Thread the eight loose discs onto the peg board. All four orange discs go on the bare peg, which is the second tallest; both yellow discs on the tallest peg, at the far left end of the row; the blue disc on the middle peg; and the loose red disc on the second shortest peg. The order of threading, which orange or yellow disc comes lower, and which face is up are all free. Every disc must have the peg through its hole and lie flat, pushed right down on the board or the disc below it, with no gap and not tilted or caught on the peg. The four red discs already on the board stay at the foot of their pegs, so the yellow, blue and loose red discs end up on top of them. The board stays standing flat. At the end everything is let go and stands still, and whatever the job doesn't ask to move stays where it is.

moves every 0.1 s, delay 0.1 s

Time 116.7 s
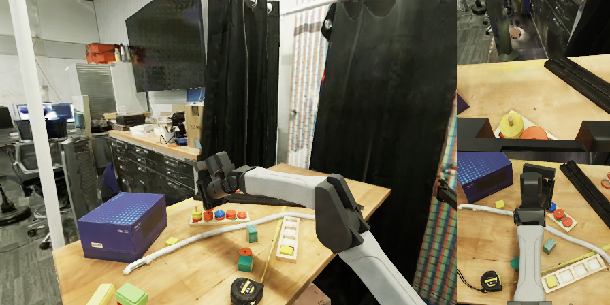C515 R478596430454550573584497554032

R498504502
R498504501
R499504501
R499504500
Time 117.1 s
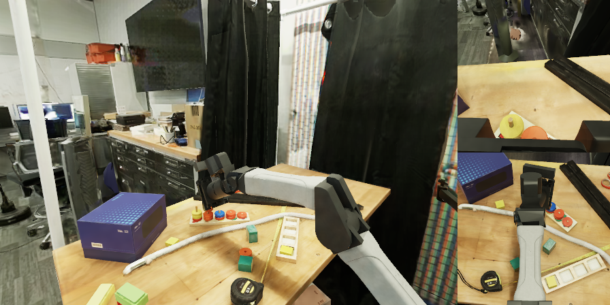C515 R478596431454550574584497555032

R499504500
R499504500
R500504500
R501503500
R501498499
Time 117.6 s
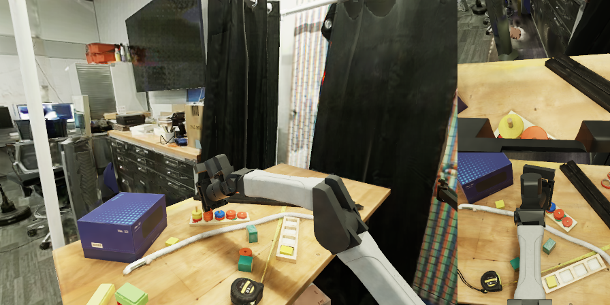C515 R477598431454551573584497555032

R501494499
R501494499
R501494499
R501494499
R501495499500500500516
R501495499500500500516
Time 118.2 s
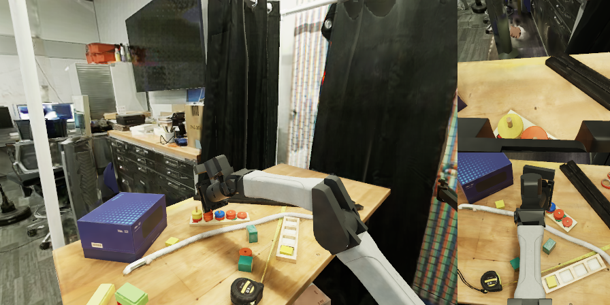C515 R478598431454551573584497555034

R500495499500500500513
R499495500
R499496501
hold
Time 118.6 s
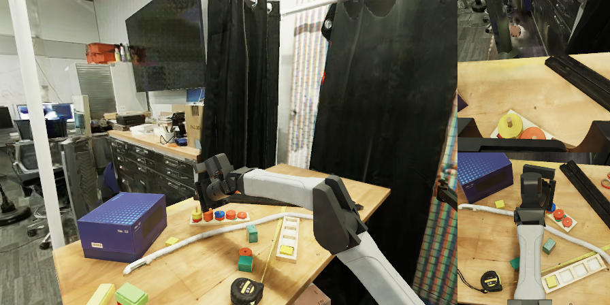C515 R478596431454551573584497555046

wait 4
R500493500500501502500
R500484500501502505500
R507478489501502505500
R514473477500502504500
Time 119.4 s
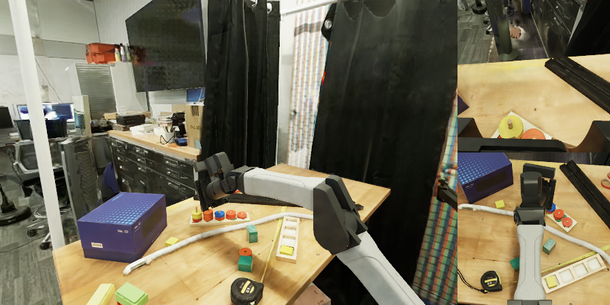C515 R478596430454551573584497554046

R515473478501501503500
R518469475502504504500
R519474469502506504500
R521485465500507503500
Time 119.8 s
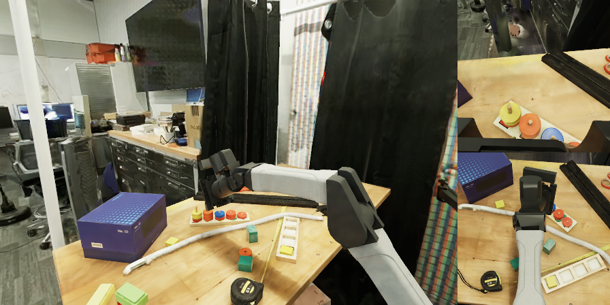C515 R484592423456553573585498553046

R521491464500509502500
R522494466500511503500
R525497465500514502500
R519493476501511503500
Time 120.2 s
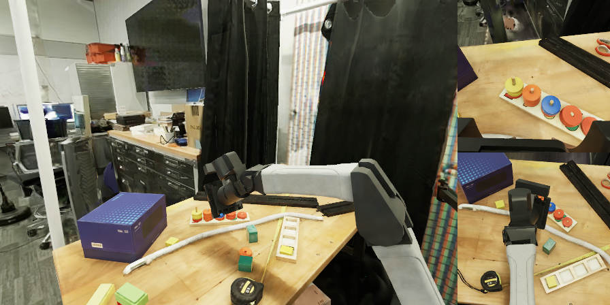C515 R491594410462557573588497547046

R519492476501512503500
R523495474500513503500
R529501466499514501500
R523499473499511501500
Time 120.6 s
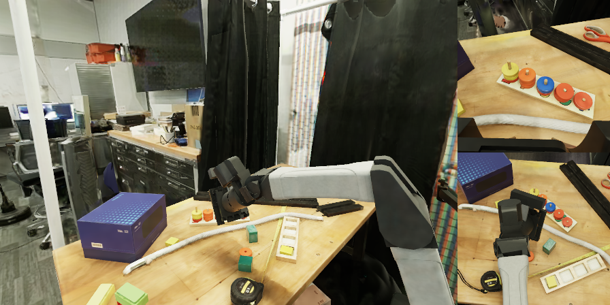C515 R496595402469557576592498539046

R524500472499511501500
R525501473499512501500
R529505471498512500500
R525503472499511500500
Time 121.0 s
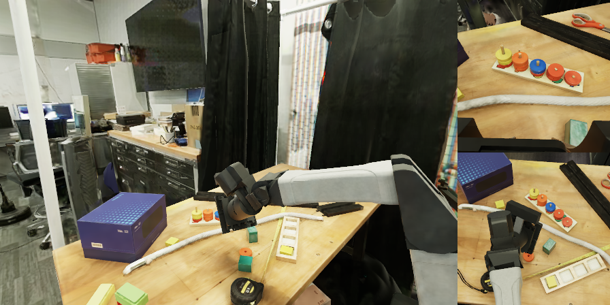C515 R500596393475559577595499532046

R520501481500509500500
R519501485500508500500
R518501487500508500500
R517501486500507500500
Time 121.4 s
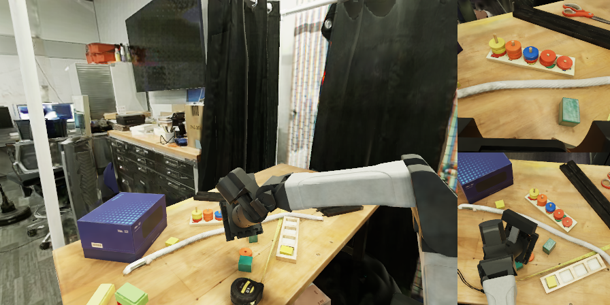C515 R504597388480560577596499526046

R515500487500506500500
R514499488500505500500
R515499489500505500500
R515500489500505500500
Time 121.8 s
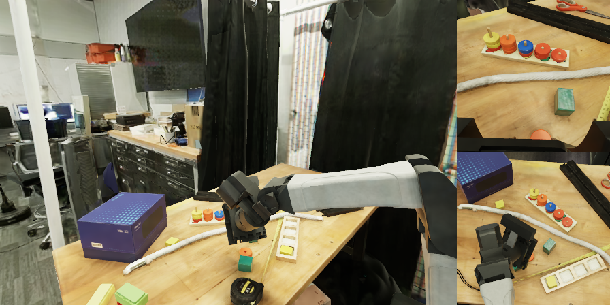C515 R506598385482561577597499523046

R514500489500505500500
R512499491501504500500
R510499494501503500500
R510498496501503500500
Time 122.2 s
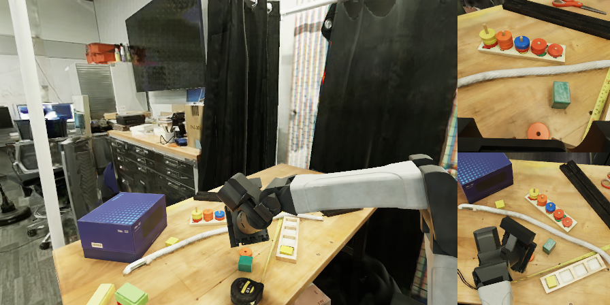C515 R507598383484562577598499521046

R509498497
R509497497
R508497497
R507497498
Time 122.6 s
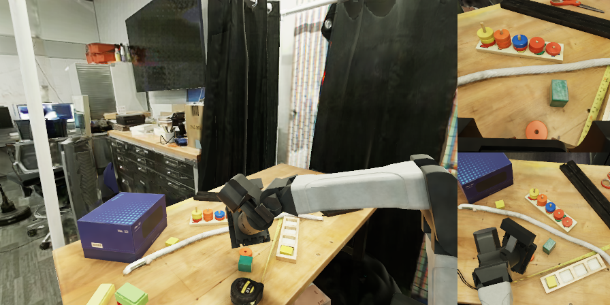C515 R508598383485562577598498520046

R504498499
hold
hold
R500502499
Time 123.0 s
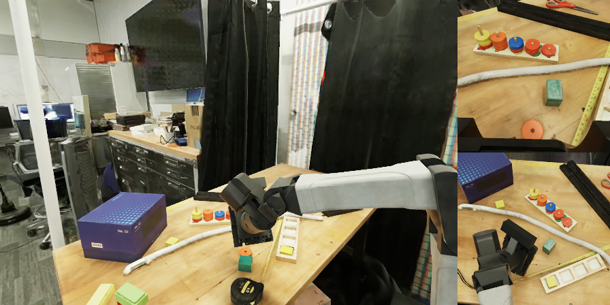C515 R509598382486561578598499519046

hold
hold
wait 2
R498504503500503500500
R498507505500507500500
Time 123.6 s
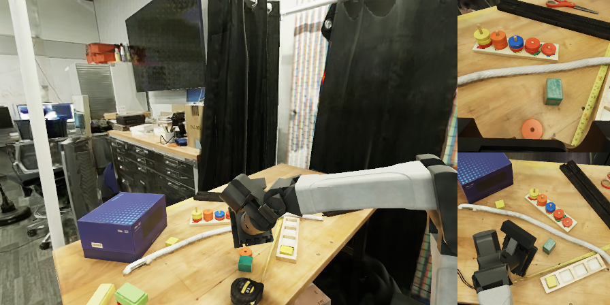C515 R509598382486561578598499518046

R497512508500511500500
R495516511500514499500
R494518511500513500500
R494516510501511500500
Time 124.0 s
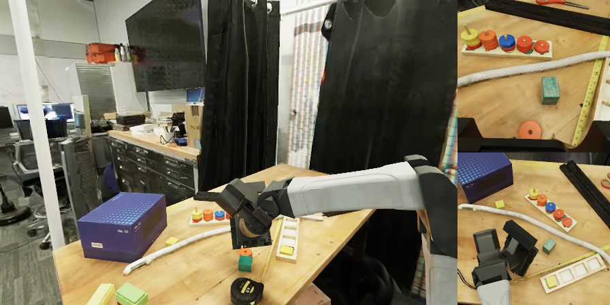C515 R509602384495561579600498508046

R496513508501509501500
R495508507501507501500
R494507506501505501500
R493507506501503501500
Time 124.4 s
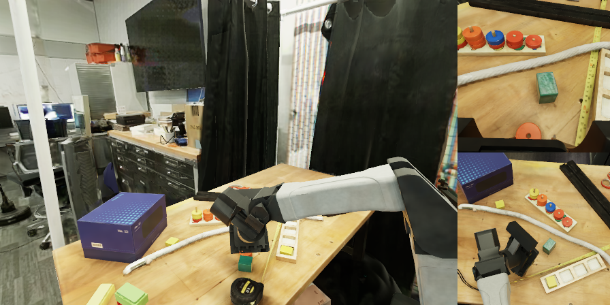C515 R510605385501561579600498500046

R493509505
R493511505
R493511504
R493511504
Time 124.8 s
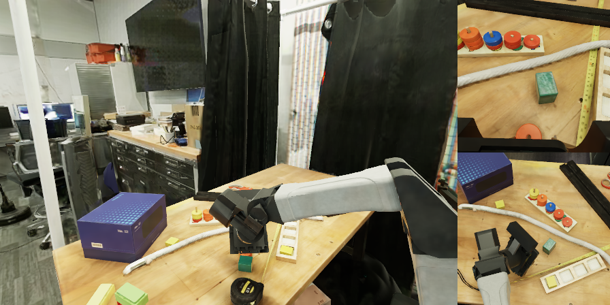C515 R510606385501561580600499499046

R494511504
R495511503
R495511503
R496511503
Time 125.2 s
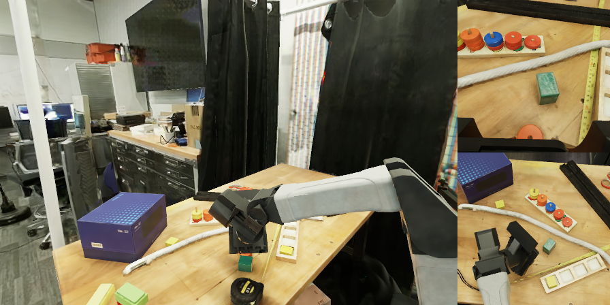C515 R509606386501560580600499499046

R496509502
R498505502
R498501501
hold
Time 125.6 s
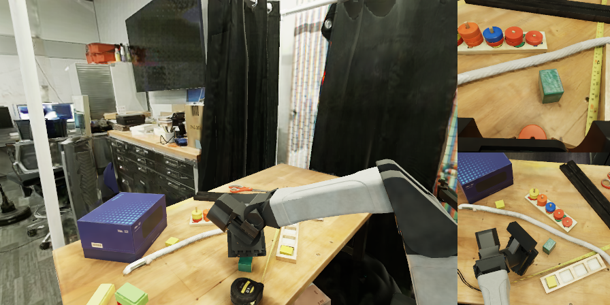C515 R508609386502561580600498499046

hold
hold
hold
R500499500500500500477
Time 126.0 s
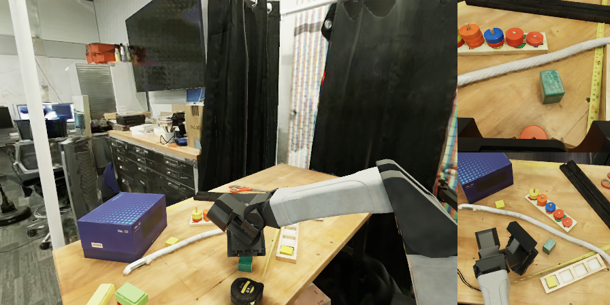C515 R508609386502560580600499499046

R500499500500500500477
R500500500500500500487
R500500500500500500491
R501500500500500500491
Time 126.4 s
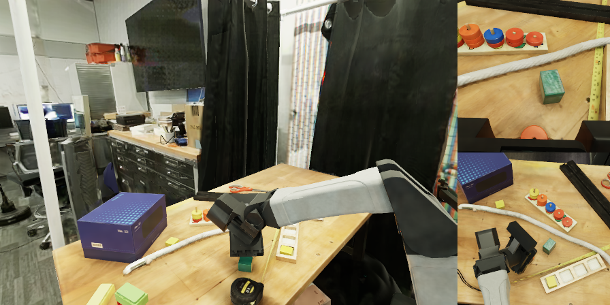C515 R508609386502560580600498499032

R500500500500500500491
R500486500
R501473500502500500490
R495457507503497500490
R489446515505493501490
R483454525506488500490
R480470531505483499490
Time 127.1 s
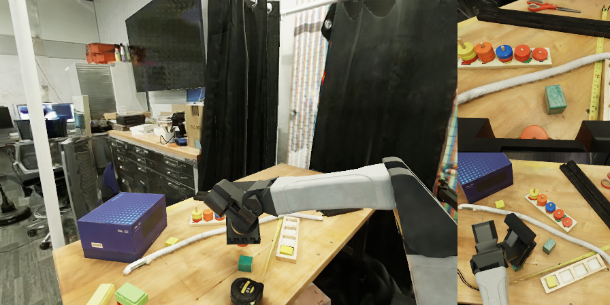C515 R504596389497556583600501503032

R481486531502483497490
R475492534502480498490
R468489535503478500490
R468486531503478502490
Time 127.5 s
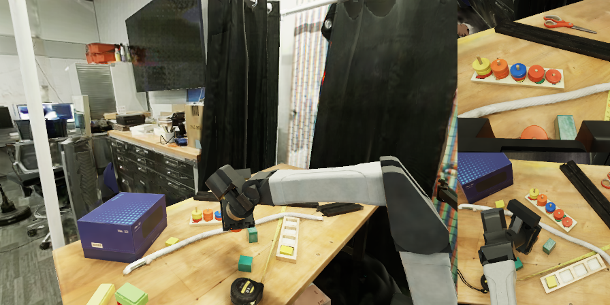C515 R500595399488556582598497517032

R466481533504478504490
R464480535505477504490
R467481532504478504490
R467484533504479503490
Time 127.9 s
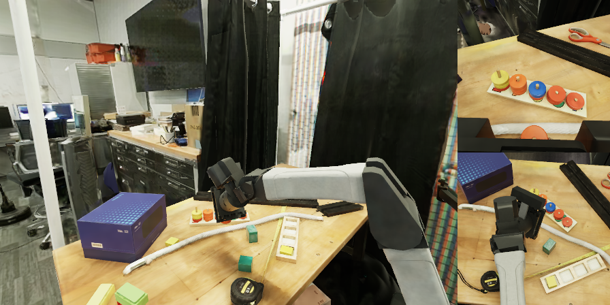C515 R491593410472553580594498534032

R468486532504479503490
R469487531504481503490
R474491527503485502490
R479494522502489501490
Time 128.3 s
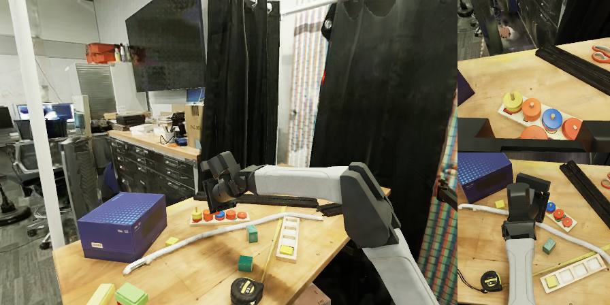C515 R483592420460551576588499547032

R483495518501492501490
R488497513500494500490
R493499511500495499490
R498502509499496499490
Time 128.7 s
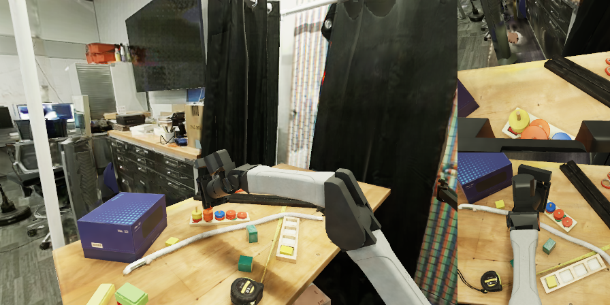C515 R478591425455548576586500551032

R502503508499497498490
R503504508499497498490
R503504509499497499490
R502503509
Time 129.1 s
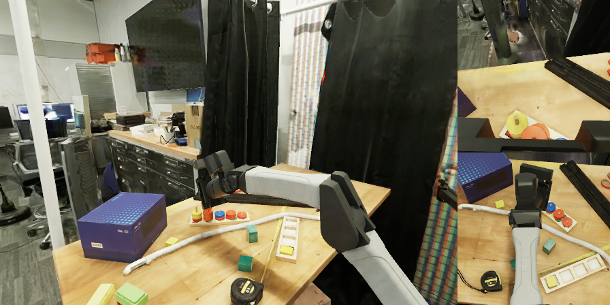C515 R478593427455549575586500551032

R502501507
R501498505
R500495503
R499494503
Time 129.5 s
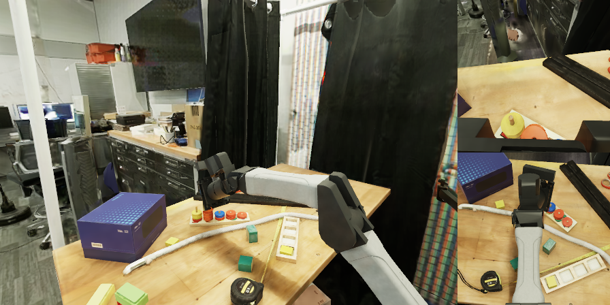C515 R478595429455550574586500551032

R500494503
R500495503
R501497502
R502499501
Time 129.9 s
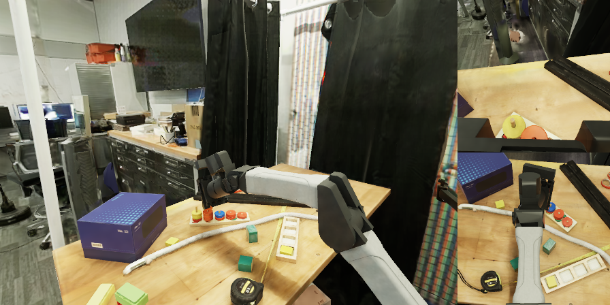C515 R478593429454549574585500553032

hold
R500502499
hold
hold
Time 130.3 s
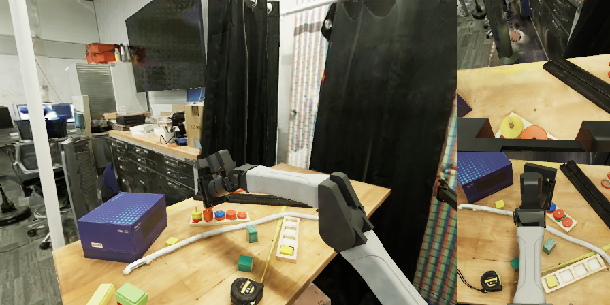C515 R479593430454549574585500553032

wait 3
R500500500501500499490
hold
R500503501501499498490
R500506501
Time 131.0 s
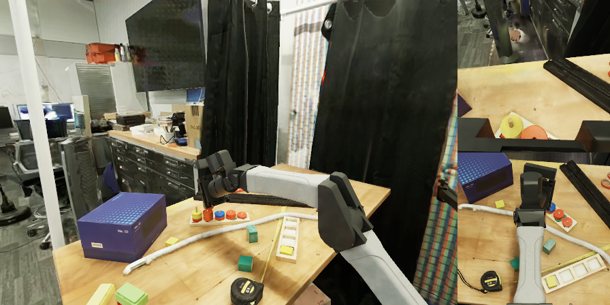C515 R479594430454549574585499553032

R499509501500500498490
R499509501
R499508501
R500504502
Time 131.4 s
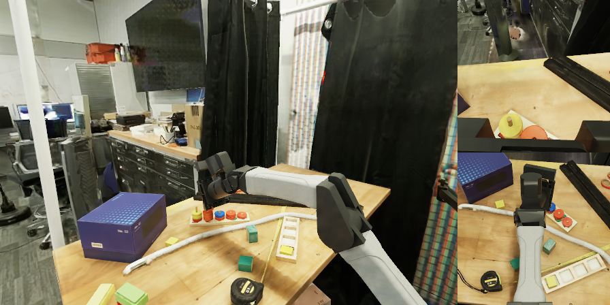C515 R479596430454551573584498554032

R500502501
R500502501
R500503502
R500503503
R499504503
R498505503
R498505502
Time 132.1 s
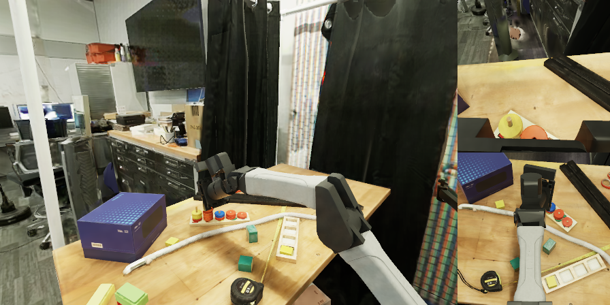C515 R478596430454550573584498554032

R499505502
R501504501
R501503501
R501498501
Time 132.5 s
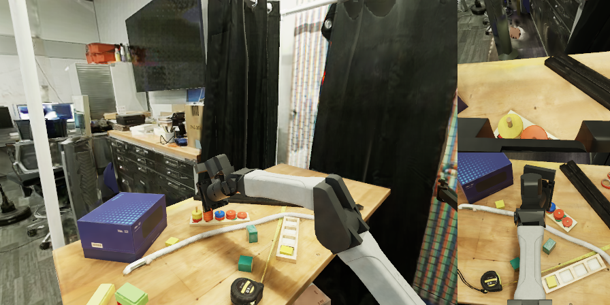C515 R478598431454551573584498554032

R501497500
R501498500
R501498500
R502498500
R502498501
R501497500
R501498500
R501498500
R501498500
R500498500
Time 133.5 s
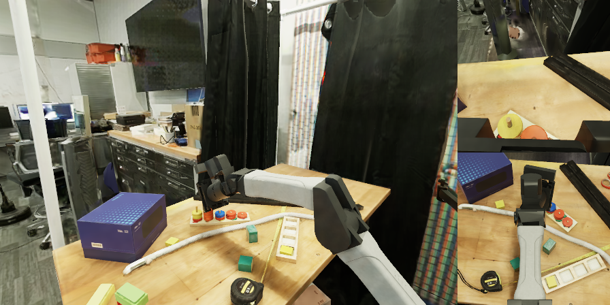C515 R478598431455550574585498553032

R500498499500500500516
R500498499499500500516
R500498500499499500513
hold
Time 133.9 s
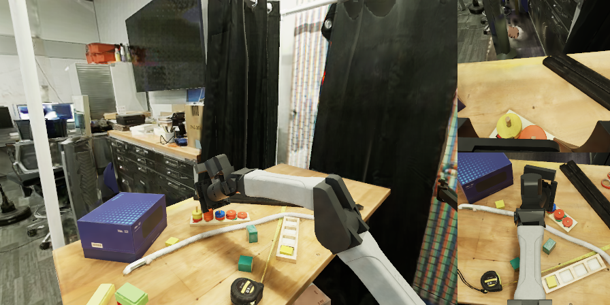C515 R478597431455551574585497553047

R498502499
R498506498
R498506498
R498505498
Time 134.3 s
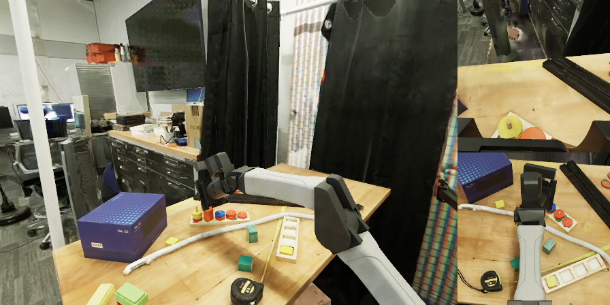C515 R478596431455550574585497553046

R498505499
R499505499
R499496500500500501500
R500487500501501503500
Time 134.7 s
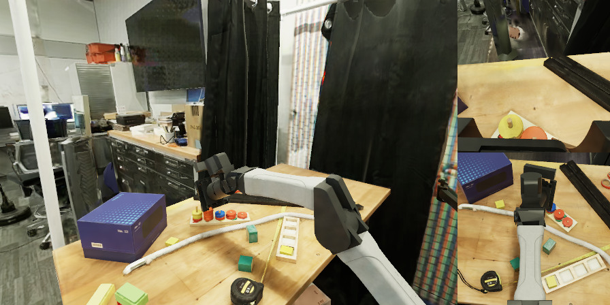C515 R478596430455551573584498554046

R506479490501501503500
R512473481501501503500
R522472470500500502500
R527464466501498504500
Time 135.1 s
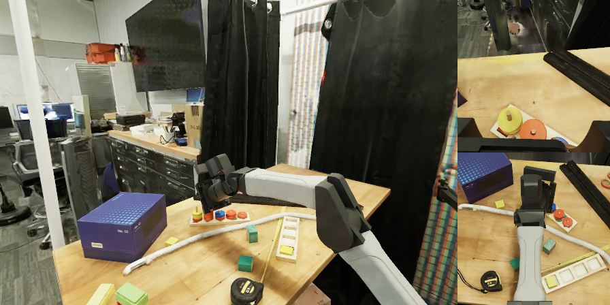C515 R482599427457555571584496554046

R521459470504498507500
R518461474505495509500
R516469477506494508500
R517478478504493507500
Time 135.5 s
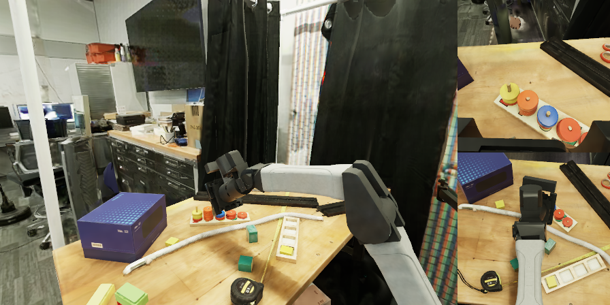C515 R490594417454556569583498556046

R515481482504493506500
R509479488505494506500
R509477492506495506500
R509477494506497506500
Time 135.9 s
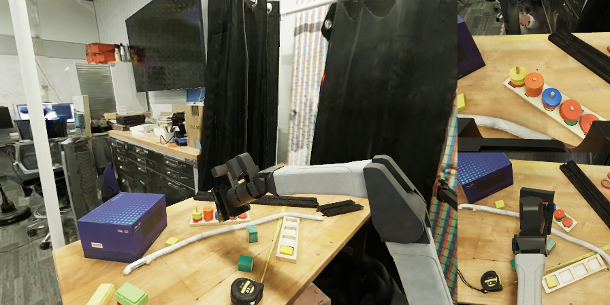C515 R493595411449556565578499562046

R510478494505497505500
R509478495505498505500
R509479495505498505500
R510480495505498505500
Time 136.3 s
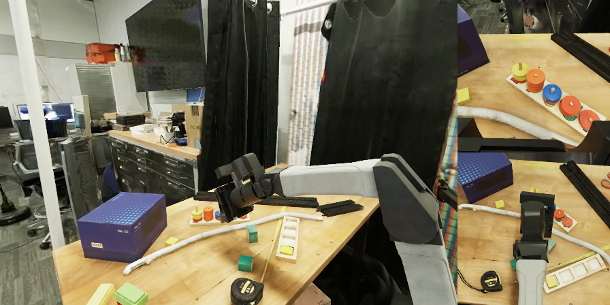C515 R496595409447556564577499564046

R510481494504498505500
R508480496505498505500
R505480498505499505500
R504480500505500505500
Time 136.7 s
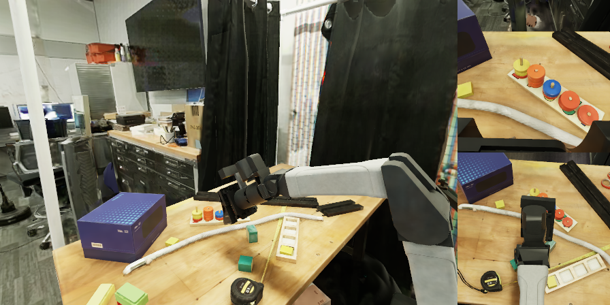C515 R498595407445556563575500566046

R503480501505500505500
R503481501504500504500
R504481500504501504500
R503483501504501504500
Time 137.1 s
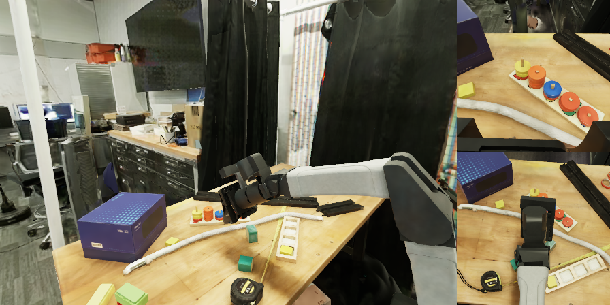C515 R498593407444554563575500566046

R502487501503501503500
R501495502
R501502501
R501506500
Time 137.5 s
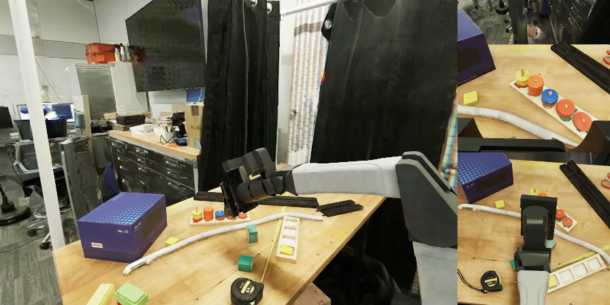C515 R498588407443550565575500566046

R500506500
R500505500
R500504500
R500504500
R500504500
R500504500
R500504500
R500504500
R500504499
R500504500
R500504500
R500504500
R500503499
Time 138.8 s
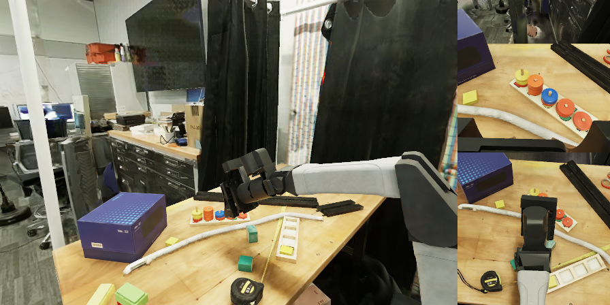C515 R498589407443550565575500566046

R500502499
hold
hold
hold
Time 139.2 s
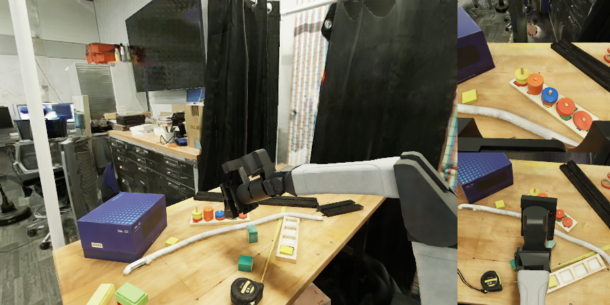C515 R498590407443550565575500566046

hold
hold
hold
hold
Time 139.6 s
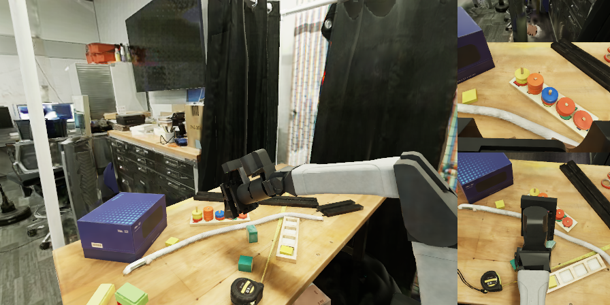C515 R498590407443551565575500566046

done
